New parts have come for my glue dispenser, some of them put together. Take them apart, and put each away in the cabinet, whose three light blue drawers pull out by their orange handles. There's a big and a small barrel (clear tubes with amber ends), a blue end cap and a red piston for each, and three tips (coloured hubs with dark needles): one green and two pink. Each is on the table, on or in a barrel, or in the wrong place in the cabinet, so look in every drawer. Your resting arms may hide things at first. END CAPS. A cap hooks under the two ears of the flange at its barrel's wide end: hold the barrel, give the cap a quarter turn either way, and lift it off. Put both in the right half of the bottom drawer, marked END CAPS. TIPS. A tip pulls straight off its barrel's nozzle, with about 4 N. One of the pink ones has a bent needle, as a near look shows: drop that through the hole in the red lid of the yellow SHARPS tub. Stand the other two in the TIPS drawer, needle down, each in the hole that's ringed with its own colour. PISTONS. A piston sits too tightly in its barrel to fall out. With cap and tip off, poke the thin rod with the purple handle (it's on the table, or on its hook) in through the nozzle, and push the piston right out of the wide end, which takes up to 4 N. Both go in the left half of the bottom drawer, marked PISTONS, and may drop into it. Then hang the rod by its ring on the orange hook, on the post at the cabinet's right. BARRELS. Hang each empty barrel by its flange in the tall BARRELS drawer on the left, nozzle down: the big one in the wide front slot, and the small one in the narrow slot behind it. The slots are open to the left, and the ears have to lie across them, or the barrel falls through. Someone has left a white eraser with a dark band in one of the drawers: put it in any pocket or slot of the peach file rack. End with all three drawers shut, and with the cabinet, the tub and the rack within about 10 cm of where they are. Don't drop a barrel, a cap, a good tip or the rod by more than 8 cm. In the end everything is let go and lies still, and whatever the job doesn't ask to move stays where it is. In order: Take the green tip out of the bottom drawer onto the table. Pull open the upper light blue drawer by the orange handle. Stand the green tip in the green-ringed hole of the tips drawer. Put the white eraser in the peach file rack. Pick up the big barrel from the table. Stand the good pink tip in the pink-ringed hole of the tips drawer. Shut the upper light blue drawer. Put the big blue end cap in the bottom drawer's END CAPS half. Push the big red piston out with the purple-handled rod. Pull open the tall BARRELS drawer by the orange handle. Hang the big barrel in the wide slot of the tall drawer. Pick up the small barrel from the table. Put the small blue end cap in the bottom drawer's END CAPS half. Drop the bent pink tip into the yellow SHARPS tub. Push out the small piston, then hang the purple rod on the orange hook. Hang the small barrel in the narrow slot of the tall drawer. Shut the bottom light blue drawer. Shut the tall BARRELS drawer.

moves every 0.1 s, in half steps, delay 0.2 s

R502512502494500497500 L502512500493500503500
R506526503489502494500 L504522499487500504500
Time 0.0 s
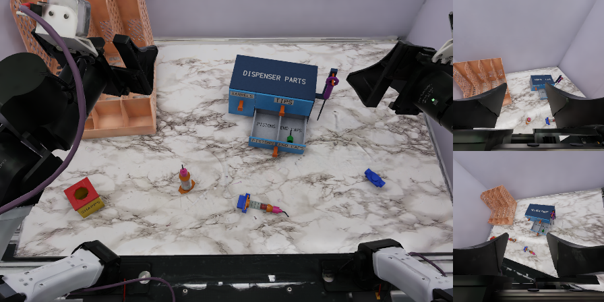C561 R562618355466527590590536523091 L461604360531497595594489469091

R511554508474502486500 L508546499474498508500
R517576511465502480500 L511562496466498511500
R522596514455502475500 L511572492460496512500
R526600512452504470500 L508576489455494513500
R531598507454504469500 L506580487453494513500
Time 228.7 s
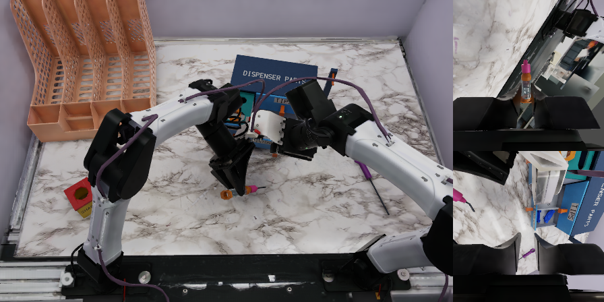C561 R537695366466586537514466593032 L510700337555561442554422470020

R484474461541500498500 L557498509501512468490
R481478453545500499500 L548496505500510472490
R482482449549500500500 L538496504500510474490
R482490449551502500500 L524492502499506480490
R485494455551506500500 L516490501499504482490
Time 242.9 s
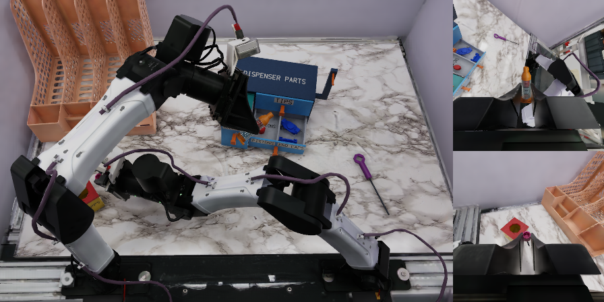C561 R422698348406513532530490595018 L515649350590540486515440422020

R455458475495490521490 L500494500
R459456475495490519490 L500496500
R459456475497492520490 L500496500
R459462475497492518490
R461466476497492518490
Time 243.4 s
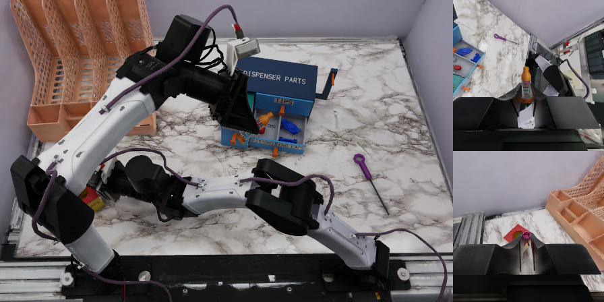C561 R416699348405508529529496596018 L515649350590540486515440421020

R460466473495492517490
R468464475498492516490
R472462473498492514490
R478460474500492512490
R480460475500492512490
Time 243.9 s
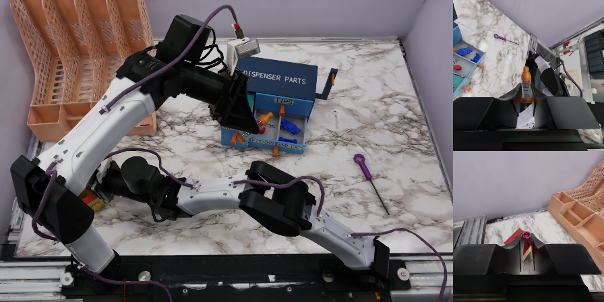C561 R413700348404505528528498596018 L515649350590540486515440421020

R480462475500494512490
R480462475500494512490
R483466477500494510490
R488478484499496508490
R497492495
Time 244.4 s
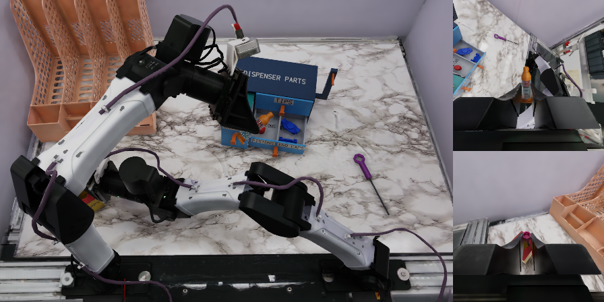C561 R411697346404502527527499596018 L515649350590540486515440421020

R501502504
R501504506
R501504506
R501504506
R503502507
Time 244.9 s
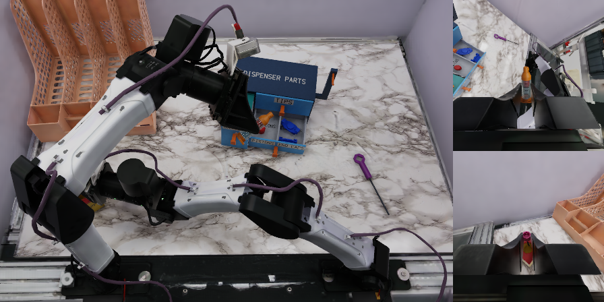C561 R410694344403499525525501597018 L515649350590540486515440421020

R503500505
R501500504
hold
R500508502
R500516500
R498532500
R496546499
R498554502
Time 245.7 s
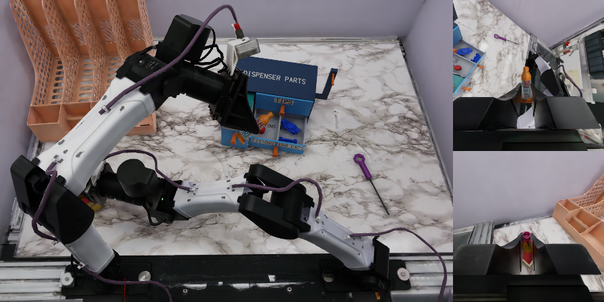C561 R410695344403500525525501597018 L515649350590540486515440421020

R500552502
R500536502
R500520500
R502508500
hold
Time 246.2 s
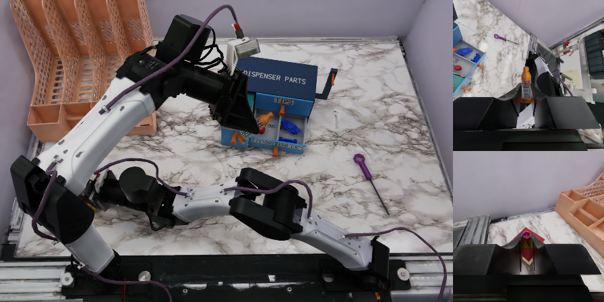C561 R409705344403501525525501597018 L515649350590540486515440421020

R504502503
R504504501
R504506501500500498514
R504508501500500498511
R504510501500500498510
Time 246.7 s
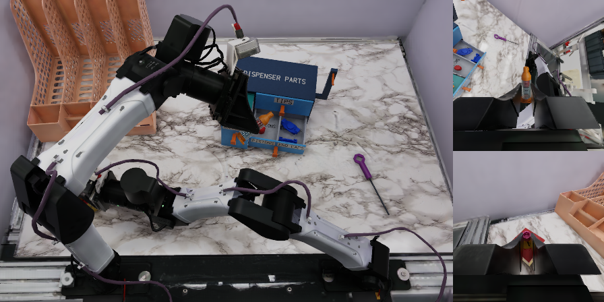C561 R409704344403499525525501597018 L515649350590540486515440421020

R502510498
R502510498
R502510498
R512504498
R521494495
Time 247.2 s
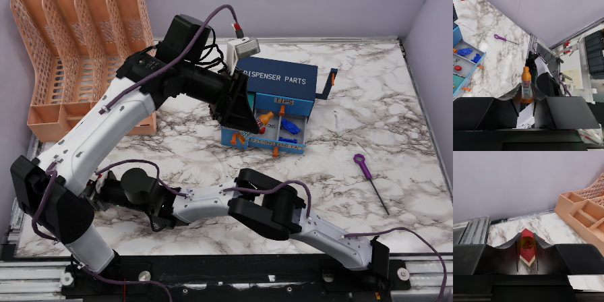C561 R409704344403499525525501597028 L515649350590540486515440421020

R530482492
R531458493
R523458494
R513458496
R504458499
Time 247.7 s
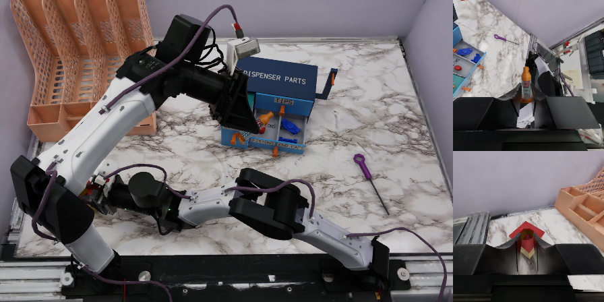C561 R413707343403500525525500597028 L515649350590540486515440421020

R502458498
R502458498
R502458498
R502460500
R500462502
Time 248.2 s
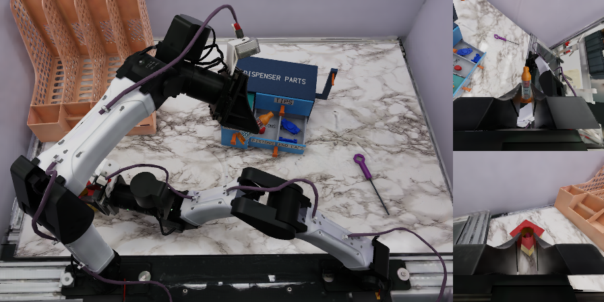C561 R414707343403502525525500597028 L515649350590540486515440421020

R498472500
R498490498
R498504500
R498508500
R498506500
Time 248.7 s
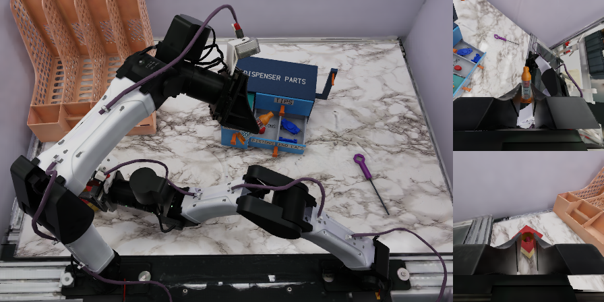C561 R415701343403499525525500597028 L515649350590540486515440421020

R498506500
R498506500
R498504502
R498506500
R498504500
R498504500
R498504500
R516502499501504496509 L499498506502498500490
R535500497499506492509 L500498510502496500490
R565500496498512486507 L501498518504494499490
R589486498499516484500 L502500525506492499490
R595464501500520486500 L503500531508490501490
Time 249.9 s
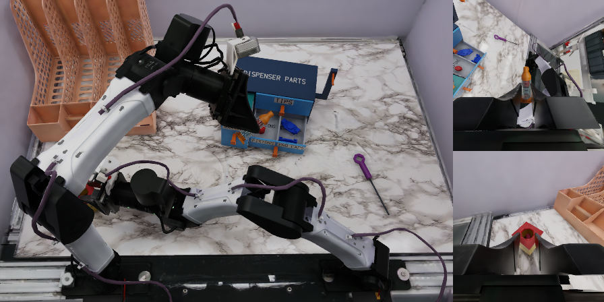C561 R417705342403504525525501597036 L515649350591540487514441421020

R595456503502522488500 L502502537508486501490
R597470503500524486500 L501504543508484503490
R601494500499524480500 L503508545508484503490
R577508500499520482500 L502510539504486503490
R578512496499520480500 L504510539504486503490
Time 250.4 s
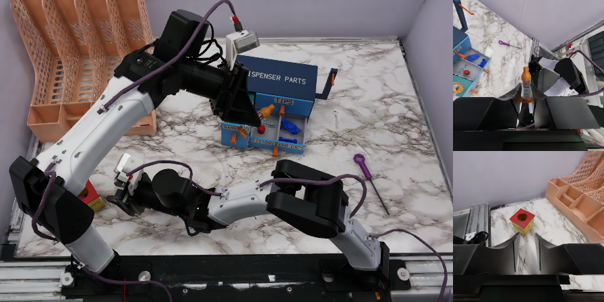C561 R434701341406513533533499594036 L516647353592539491515445418020

R582512497497520479500 L504512541503486505490
R602516494496522475500 L503514545503484505490
R578506496497518481500 L504516541501486504490
R579502498497518483500 L505520545501486504490
R583510497495520481500 L505522547499486506490
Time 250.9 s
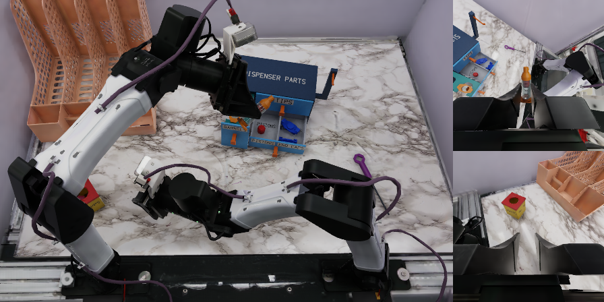C561 R449703341412525541541496591036 L516645356592538497518450416020

R606524494492522474500 L506522552501484506490
R584520495493520479500 L507524546499486506490
R583514497493520481500 L509530548499484506490
R589520498491522478500 L508532550497484506490
R610532495488524472500 L509532556499482506490
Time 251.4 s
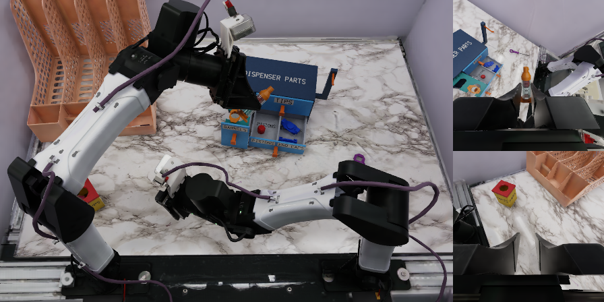C561 R462701340418533548548494587036 L516643360593537503521453414020

R589526498492520476500 L508534550497486506490
R589524500491520478500 L508532552497484506490
R597530503490522476500 L508530554499484506490
R617538504487524470500 L507526556501482504490
R594530505490522474500 L508526552499486504490
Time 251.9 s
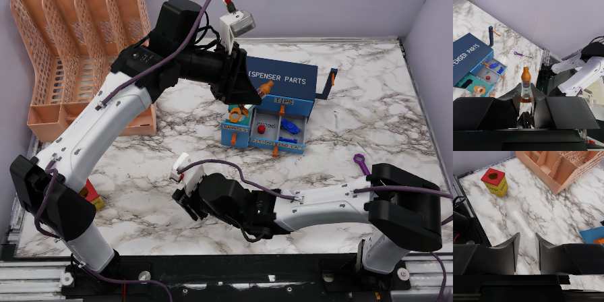C561 R474701339426542552554493584036 L516643364593537508525456414020

R596528509490522474500 L508528552499486504490
R604536510488524472500 L508528554499484506490
R622542509485526467500 L507530556499482506490
R604536508488524474500 L506528550499484506490
R604534508488524474500 L505528545497486504490
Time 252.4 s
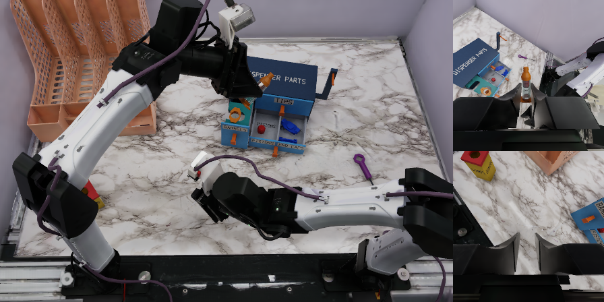C561 R488702339435554554560492580036 L517643368592536513528459413020

R608538507486524472500 L505528543497488504490
R624542507483526467500 L505530543497488504490
R602536506486522472500 L506532539495488505490
R603536502484522471500 L507532535495490505490
R607540501483520469500 L507532533493490505490
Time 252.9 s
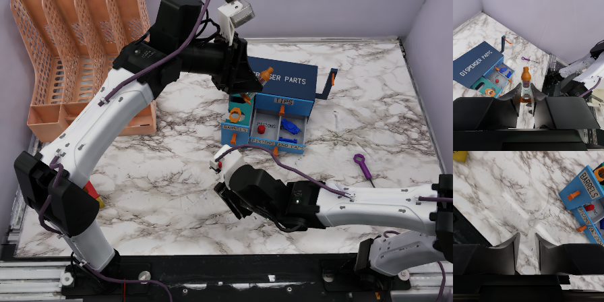C561 R503703341447564556567491574036 L517642371592535517531461413020

R623542501479522466500 L507530531493490505490
R602534498482518473500 L505530531493490505490
R600536493480516475500 L504528527493492505490
R603540490476516472500 L501520518495494503490
R618542494472520469500 L499506508
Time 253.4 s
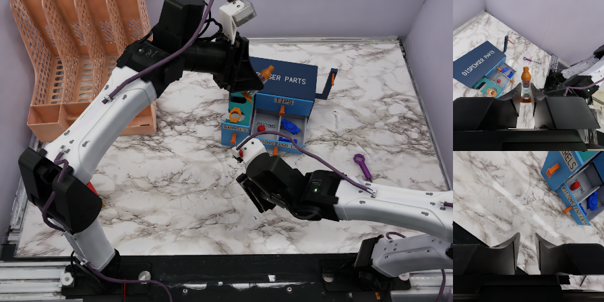C561 R518704343460573556574489566036 L517645374591537519534461415020

R597536489478514474500 L498496500
R597536487476512474500 L501494496
R599534485474510474500 L501494496
R617536492468514471500 L499494496
R623534493466514470500 L499496496
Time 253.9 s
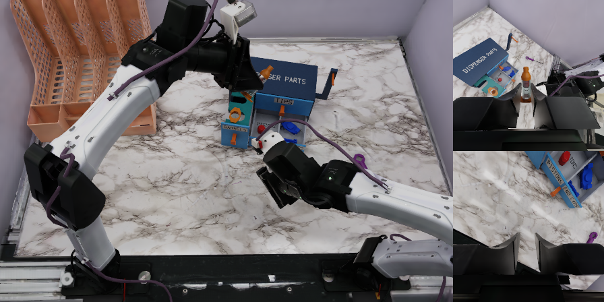C561 R532706345473581552580489559036 L518647376590539520537459416020

R617532490464512474500 L499496496
R609526489463510476500 L499496496
R603522492463510478500 L499496496
R600518497461508480500 L499496496
R591516498462506482500 L499496496
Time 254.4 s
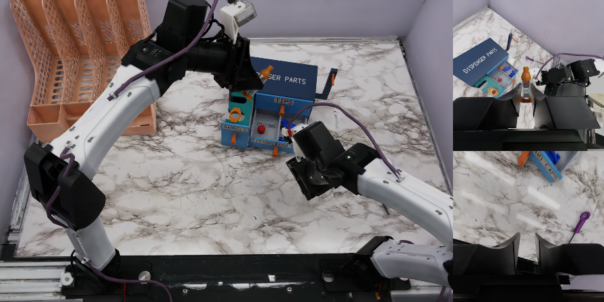C561 R553710348489591540587489549036 L518647376590539521537460416020

R593516502460508484500 L499496496
R590516504460506486500 L499496496
R582514505459506488500 L499496496
R582514507459506490500 L499496496
R580512508457508493500 L499496496
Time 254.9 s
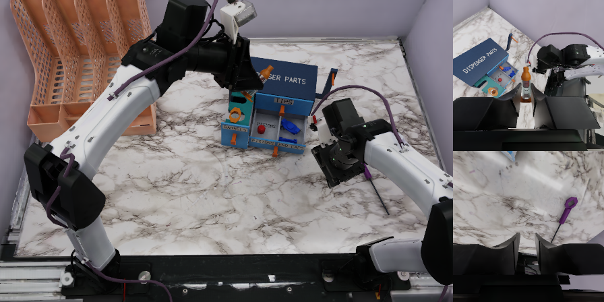C561 R571713353501597523591490540036 L518647376590539521537460416020

R576510508459508493500 L501496496
R568510507458508495500 L501496496
R555508498460504498500 L501498496
R547506495462504498500
R542506490466504499500
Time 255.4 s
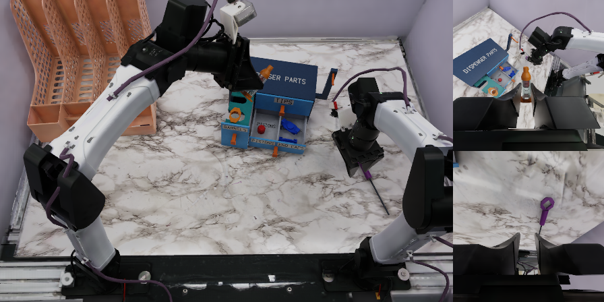C561 R585715362505600507594493533036 L518647376590538521536460416020

R533506483468504499500
R524502477472502500500
R518502476474500500500
R516502476476500500500
R518502478476502498500
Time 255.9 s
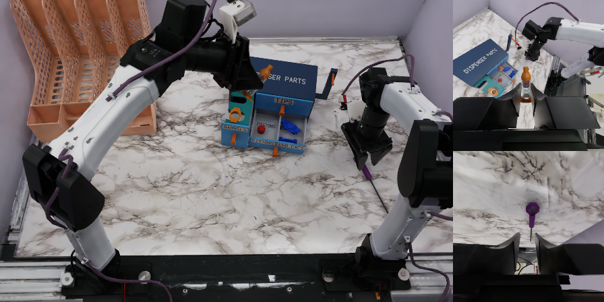C561 R591716366505600496595496529036 L517646376590538521536460416020

R519504481476502498500
R519504481476502498500
R517504480476502500500
R514502474478502501500
R511502471480500499500
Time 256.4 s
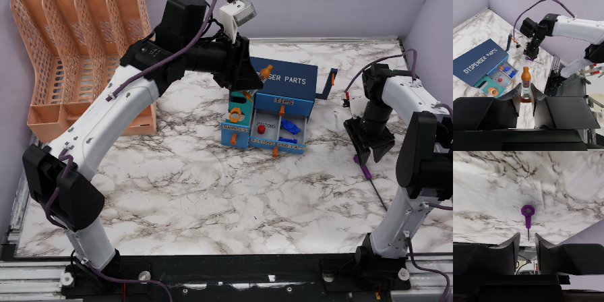C561 R593716368505600493596498528036 L517646376590538521536460416020

R507500467480500499500
R505500468482498499500
R505500468482498499500
R505502470482500499500
R504502472484500499500
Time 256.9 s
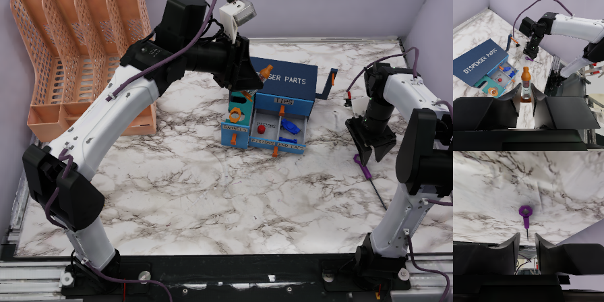C561 R594716368504599490596498527036 L517646376590538521536460416020

R505502479488500498500
R504498486492500499500
R503498494
hold
hold
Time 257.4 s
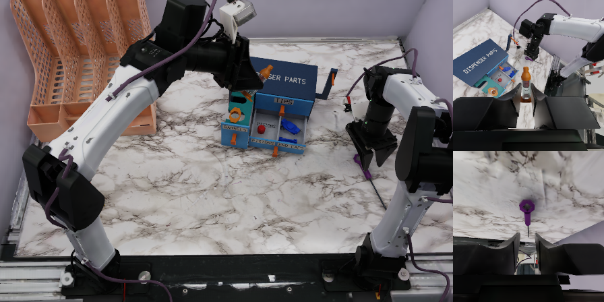C561 R595716365504598483596501528036 L517646376590538521536460416020

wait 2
R502508502
R502516502
R504530501
R502542500
R502546498502500498500
R501546494
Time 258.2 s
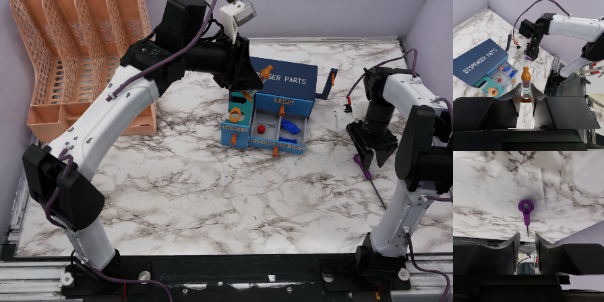C561 R595717365504598483596500527036 L517646376590538521536460416020

R501540496
R500536498
R498534498
R499530496
R499528494
